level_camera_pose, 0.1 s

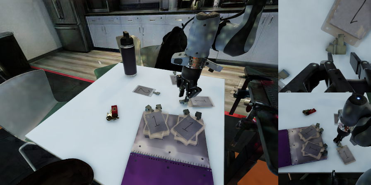R 182 423 493, -8 100 1, 39 4 -92, 35. Camera 467, -5 61 79, 100 7 0
R546606373492600501539504408035

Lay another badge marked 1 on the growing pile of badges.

R538597371493600504512505401036
